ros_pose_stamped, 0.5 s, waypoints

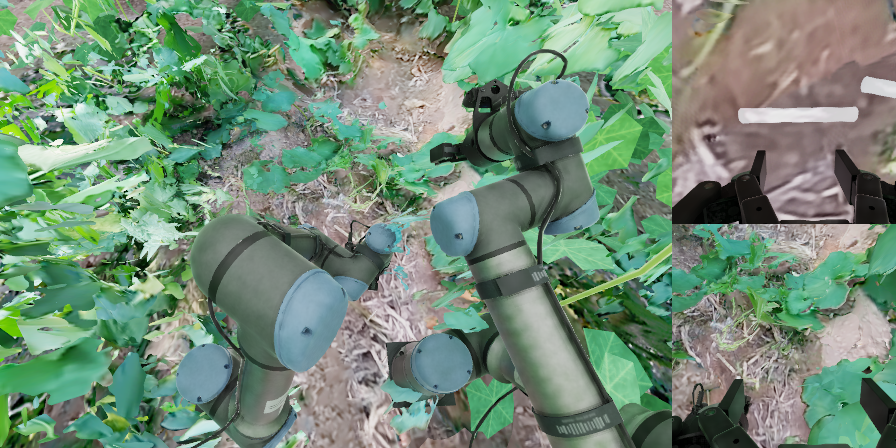R 378 -297 462, 47 2 -88, 2 -100 -1, 88. L 290 -153 8, 6 -3 -100, 99 -15 6, 56. Camera -90 -13 1038, 48 -3 -87, -4 -100 1
right_pose: {position: {x: 0.3776, y: -0.2968, z: 0.4624}, orientation: {x: -0.970, y: -0.010, z: -0.243, w: 0.009}}
right_gripper: {position: 0.0876}
left_pose: {position: {x: 0.2905, y: -0.1531, z: 0.0076}, orientation: {x: 0.759, y: 0.650, z: 0.015, w: 0.029}}
left_gripper: {position: 0.0562}

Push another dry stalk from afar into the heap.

left_pose: {position: {x: 0.2920, y: -0.1404, z: 0.0007}, orientation: {x: 0.760, y: 0.650, z: 0.023, w: 0.022}}
left_gripper: {position: 0.0560}
